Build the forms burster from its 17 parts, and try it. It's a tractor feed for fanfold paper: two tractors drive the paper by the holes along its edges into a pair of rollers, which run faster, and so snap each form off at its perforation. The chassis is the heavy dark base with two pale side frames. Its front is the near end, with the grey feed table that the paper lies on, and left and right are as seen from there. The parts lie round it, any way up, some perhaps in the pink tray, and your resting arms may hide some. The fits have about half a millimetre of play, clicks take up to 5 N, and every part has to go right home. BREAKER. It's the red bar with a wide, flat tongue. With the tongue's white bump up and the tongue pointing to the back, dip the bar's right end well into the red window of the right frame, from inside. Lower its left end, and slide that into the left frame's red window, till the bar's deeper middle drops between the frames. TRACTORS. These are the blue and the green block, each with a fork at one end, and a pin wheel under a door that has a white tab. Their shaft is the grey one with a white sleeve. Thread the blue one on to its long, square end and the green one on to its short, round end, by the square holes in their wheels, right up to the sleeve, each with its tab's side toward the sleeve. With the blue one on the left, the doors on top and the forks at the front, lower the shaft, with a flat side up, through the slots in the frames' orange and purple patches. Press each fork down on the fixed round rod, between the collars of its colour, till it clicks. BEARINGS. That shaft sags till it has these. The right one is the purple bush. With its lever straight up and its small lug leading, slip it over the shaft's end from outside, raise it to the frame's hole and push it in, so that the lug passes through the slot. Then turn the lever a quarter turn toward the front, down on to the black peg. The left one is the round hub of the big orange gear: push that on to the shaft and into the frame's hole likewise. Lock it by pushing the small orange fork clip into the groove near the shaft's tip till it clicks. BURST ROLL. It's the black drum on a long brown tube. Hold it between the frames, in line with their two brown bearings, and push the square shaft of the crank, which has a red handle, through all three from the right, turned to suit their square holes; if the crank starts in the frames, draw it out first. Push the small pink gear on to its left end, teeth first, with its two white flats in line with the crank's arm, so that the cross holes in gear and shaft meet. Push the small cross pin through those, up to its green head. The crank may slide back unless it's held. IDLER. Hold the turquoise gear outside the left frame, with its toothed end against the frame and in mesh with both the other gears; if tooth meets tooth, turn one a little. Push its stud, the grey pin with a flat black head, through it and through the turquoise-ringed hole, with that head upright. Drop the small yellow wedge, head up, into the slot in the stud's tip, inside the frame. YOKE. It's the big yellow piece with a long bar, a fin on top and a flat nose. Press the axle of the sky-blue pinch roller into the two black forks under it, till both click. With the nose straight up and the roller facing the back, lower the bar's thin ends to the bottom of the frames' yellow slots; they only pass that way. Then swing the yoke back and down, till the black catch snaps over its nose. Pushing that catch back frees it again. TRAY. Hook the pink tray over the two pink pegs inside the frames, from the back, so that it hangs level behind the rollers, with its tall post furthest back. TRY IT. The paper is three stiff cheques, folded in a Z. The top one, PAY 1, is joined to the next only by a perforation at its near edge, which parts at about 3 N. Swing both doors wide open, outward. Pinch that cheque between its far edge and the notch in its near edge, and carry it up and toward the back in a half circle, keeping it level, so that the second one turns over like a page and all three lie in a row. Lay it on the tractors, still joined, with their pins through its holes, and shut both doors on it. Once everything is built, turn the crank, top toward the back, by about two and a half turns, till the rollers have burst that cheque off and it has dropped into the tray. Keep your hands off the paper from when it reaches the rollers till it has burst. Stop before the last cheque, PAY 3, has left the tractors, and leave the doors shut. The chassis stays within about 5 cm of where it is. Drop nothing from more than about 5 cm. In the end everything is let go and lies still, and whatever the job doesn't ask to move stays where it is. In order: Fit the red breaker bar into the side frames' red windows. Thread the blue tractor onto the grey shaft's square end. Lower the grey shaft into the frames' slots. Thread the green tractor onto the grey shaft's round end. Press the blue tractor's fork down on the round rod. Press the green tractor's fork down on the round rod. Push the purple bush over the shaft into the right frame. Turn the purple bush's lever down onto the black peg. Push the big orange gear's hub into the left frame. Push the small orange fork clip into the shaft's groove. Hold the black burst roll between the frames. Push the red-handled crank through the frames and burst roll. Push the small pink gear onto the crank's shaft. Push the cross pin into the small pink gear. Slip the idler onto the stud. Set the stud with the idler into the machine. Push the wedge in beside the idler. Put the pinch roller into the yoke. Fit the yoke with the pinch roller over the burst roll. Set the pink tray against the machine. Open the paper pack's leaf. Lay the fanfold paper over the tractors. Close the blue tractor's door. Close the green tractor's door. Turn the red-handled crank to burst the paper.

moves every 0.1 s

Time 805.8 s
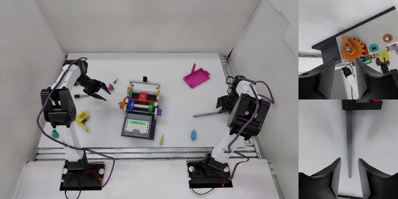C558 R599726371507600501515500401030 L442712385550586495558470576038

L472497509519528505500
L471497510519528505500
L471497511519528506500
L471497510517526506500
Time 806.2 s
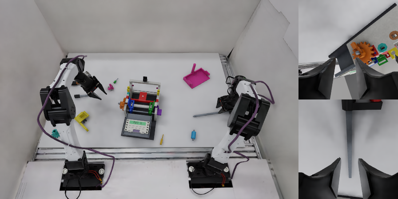C558 R599726371507600501515500401030 L436713388546589497575462554038

L473497510516524505500
L476496509514521505500
L482495506510515503500
L484494506509513503500
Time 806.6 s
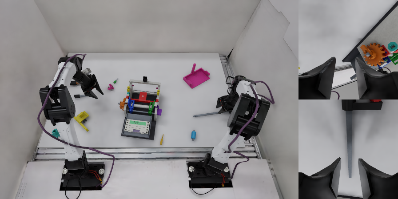C558 R599726371507600501515500401030 L431715390543590498584460536038

L485493506508511503500
L484494507508511503500
L483494508508511503500
L483494508508511503500
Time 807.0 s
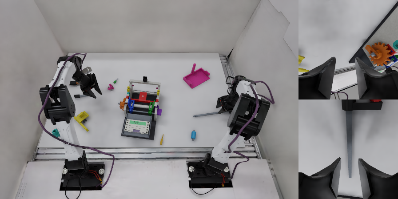C558 R599726371507600501515500401030 L429715391542591498588460526038

L484493507508509503500
L487492505506507502500
L490492504505504502500
L492491504504503501500
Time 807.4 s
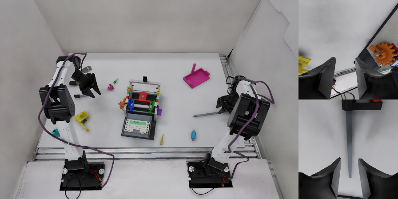C558 R599726371507600501515500401030 L427715391541591498590461521038

L492492504504502501500
L493491504504502501500
L494492504503501501500
L496494502
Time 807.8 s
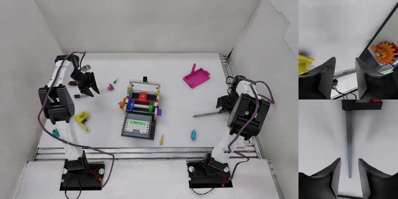C558 R599726371507600501515500401030 L425714392540592500590461518038

L498497500
hold
hold
L492501503504507502500
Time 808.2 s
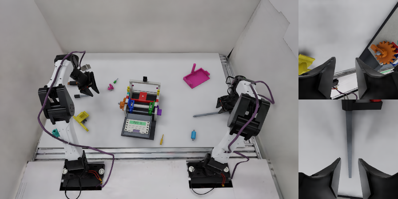C558 R599726371507600501515500401030 L425714392540592500590461517038

L485502507508514504500
L478503511511520505500
L475506513512523506500
L474509513512525507500
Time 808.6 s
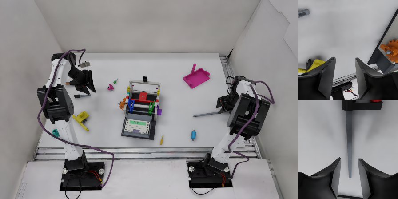C558 R599726371507600501515500401030 L420713395537593504593463501038

L474510512512526508500
L473509513512527508500
L472507515512527508500
L471507517512528509500
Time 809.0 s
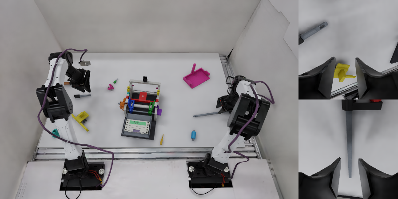C558 R599726371507600501515500401030 L411715399530595507592473472038

L472508515511528509500
L473508514511528509500
L473507514510528509500
L472506516510528510500
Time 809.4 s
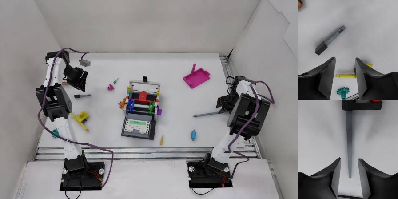C558 R599726371507600501515500401030 L404716402525596509585483450038

L472506517510528510500
L473506516509528510500
L473506516509528510500
L473506516509528511500
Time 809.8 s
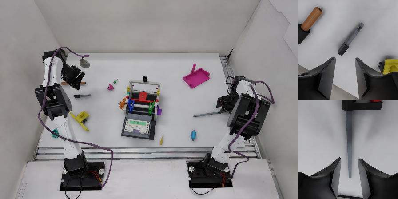C558 R599726371507600501515500401030 L394717407519597514568498426038

L473506516508528511500
L473505517508528511500
L473504520509528511500
L474505518508528511500
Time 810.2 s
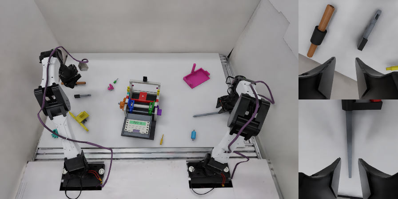C558 R599726371507600501515500401030 L386718411513598517546509412038

L474505518507528512500
L475504519507528512500
L475505519507528512500
L476507518506528512500
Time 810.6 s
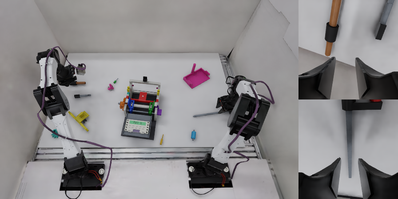C558 R599726371507600501515500401030 L379719414508598520524518405038

L475508518506528513500
L480513518505521510500
L486517517504514507500
L491518517504508504500
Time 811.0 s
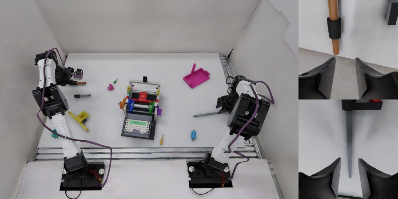C558 R599726371507600501515500401030 L373722417504598521500521402038

L493516516504504502500
L494513514503502502500
L494512512503501501500
L495511512503501501500
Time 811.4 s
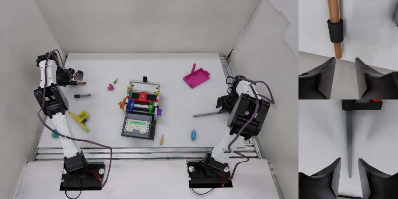C558 R599726371507600501515500401030 L372726419504597522497522403038

L495511511503501501500
L495510511
L496508510
L496506509
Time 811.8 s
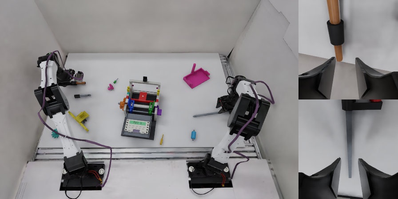C558 R599726371507600501515500401030 L371728420504597522496522403038

L497503508
L497502508
L498502507
L499503506
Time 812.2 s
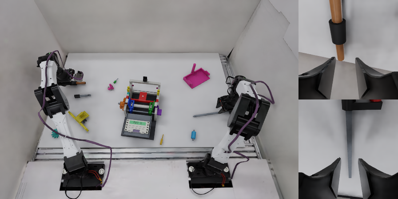C558 R599726371507600501515500401030 L371728421503597523496523403038

L499504505
L500504504
L500503502
hold
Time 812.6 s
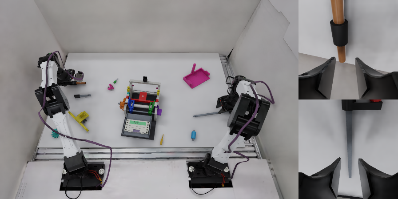C558 R599726371507600501515500401030 L370730422503597524495524403038

hold
hold
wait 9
R502505501 L497502503
R503510501 L494505507500501500500
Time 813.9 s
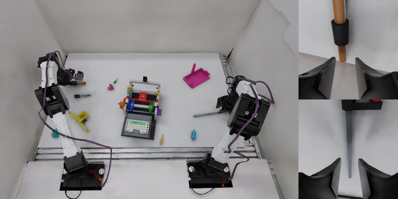C558 R599727371507600501515500401030 L370729423502597526496526403038

R503514501 L492509509
R504515502 L493516506
R505510505503500499500 L497518498496502499500
R506508507504500498500 L500516497496502499500
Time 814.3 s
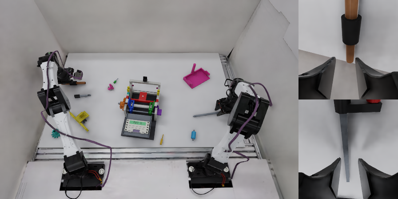C558 R599731369505600499515498401030 L367731427502596528496528404038

R507507507504500498500 L502513496496502499500
R507508507503500499500 L503513498497502500500
R506508506 L503516499497503500500
R506509506 L503517499498502500500
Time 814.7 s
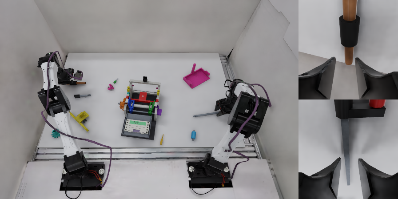C558 R599733370506600499514498401030 L367732427502596527496527404038

R506509505503499499500 L503519499497502500500
R505506505503499499500 L502518499497502500500
R505504505503500499500 L501508502
R505501506503500499500 L500507501
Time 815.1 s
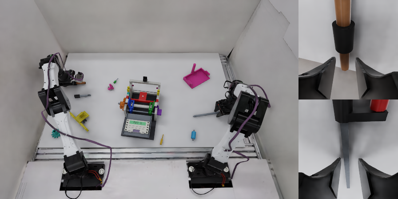C558 R599735370506600499515498401030 L367736426503597524497524403038

R505501506503500499500 L500505502
R505501505 L500504502
R505501505 L500504502
R504500504 L500504501
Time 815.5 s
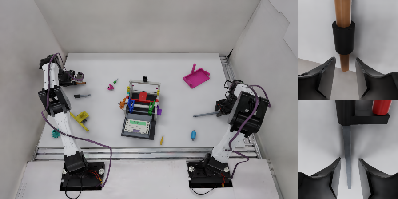C558 R600735371506600501515500401030 L367736426503597524497524403038

R502500502 L500503501
hold
hold
hold
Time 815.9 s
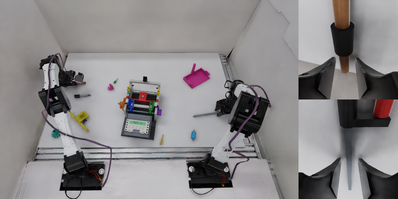C558 R601735371507600502515501401030 L367737426503597524495524403038

R500499500500500500470 L500500500500500500462
R500500500500500500470 L500499500500500500462
R500500500500500500482 L500499500500500500477
R500499500500500500493 L500499500500500500485
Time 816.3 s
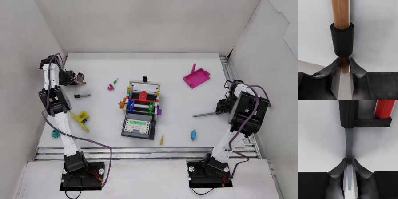C558 R601735371507600502515501401008 L367737426503597524495524403017

R500499500500500500493 L500499500500500500485
R500500500500500500492 L500499500500500500485
hold
hold
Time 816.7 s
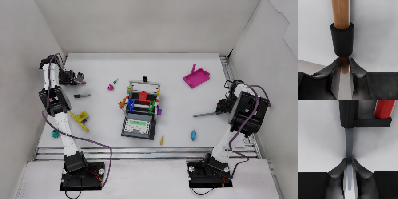C558 R601735371507600502515501401008 L367737426503597525495525403017

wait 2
R497492500 L502494496
R494484500 L504487492
R485474504500501500492 L507475486
R477464509500503500493 L510461481
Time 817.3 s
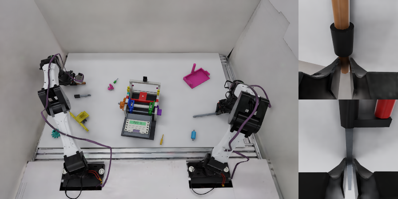C558 R600735371506600501515500401008 L367737426503597524495524403017

R468460517501506500493 L522454487501501501490
R462459524502508500493 L532449497503501502490
R462465523502511500492 L539450505504501502490
R461471520500513501492 L546459506503501501490
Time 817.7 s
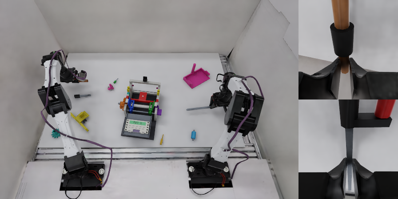C558 R589727378506600501512500401008 L376728425503597524491525403017

R460476518499514501493 L545464503
R457479519498515501493 L541461503503498501490
R468485513498512501492 L527461501504497501490
R467489510497513501493 L528456501505497501490
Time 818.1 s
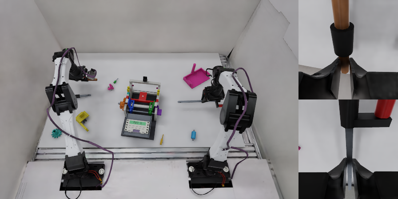C558 R577722383505600501503501400009 L390727427503597522488523403017

R466489508497513500492 L530454501506497501490
R459486512497514500492 L536453501506497501490
R466487511498510500492 L531457501506498500490
R468489507498509500492 L534457500506498500490
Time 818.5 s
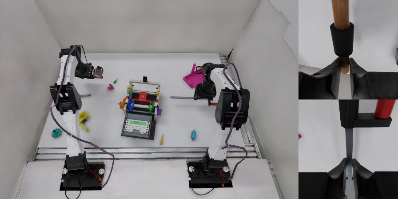C558 R566720387504600499496499400009 L400722428503597524487524404017

R470491503498509500492 L533457498506497500490
R467491504498509499492 L537456497506497500490
R471491504498507499492 L530458497506497500490
R480492502499505499492 L533457496507498500490
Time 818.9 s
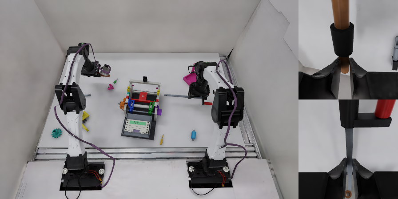C558 R558719389504600498491498400009 L411718429503597525485525404017

R493493499498505499492 L533457494507497500490
R500494498499505499492 L536456493506497499490
R500494499499504499492 L529462492505497499490
R500494500499503499492 L532465490505498499490
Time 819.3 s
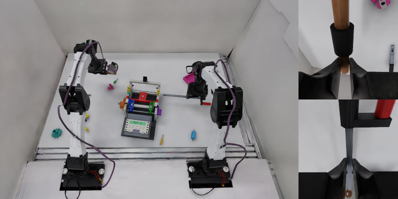C558 R556719388504600497489498401009 L422712429504596528484528405017

R500493499 L531467488504497499490
R500494500 L536463487505497499490
R500496500 L529465489505498499490
L531464488506498498490
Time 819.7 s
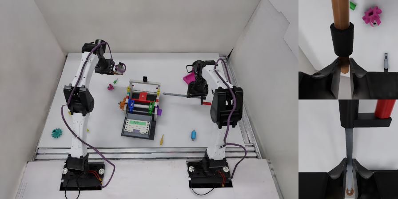C558 R557717388504600497487497401009 L433710426504596528482528406017

L531461487507497498490
L535457486507497497490
L528462487506497498490
L530466485505498497490
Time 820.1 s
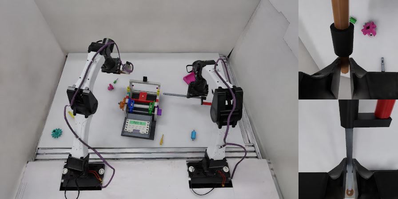C558 R557718388505600496487497401009 L444705424505595530481531407017

L529467483505497497490
L533464482506497497490
L526465484506497497490
L529465481505498497490
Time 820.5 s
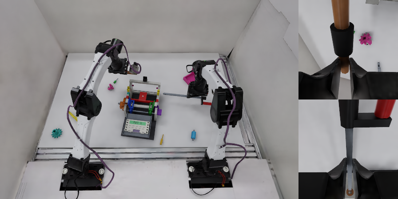C558 R557718388505600496487497401009 L453702421507595532480532407017

L528467479505497497490
L531466477505497497490
L525466481506497496490
L527466478505498496490
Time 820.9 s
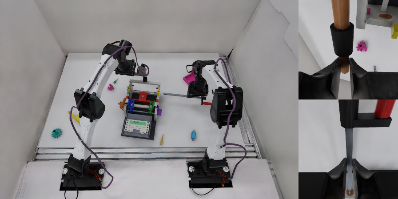C558 R557718388505600496487497401009 L465699416509594533479534408017

L526468477504497496490
L529470474504497496490
L524471478504497496490
L526473476504498496490
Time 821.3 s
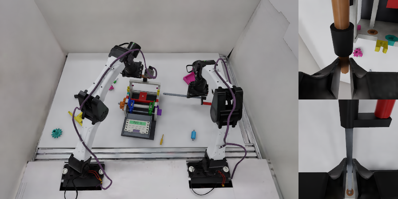C558 R557718388505600496487497401009 L475697410510594532478534409017

L525476474502497496490
L527478471502497497490
L521494475498497499490
L512505482496497501490
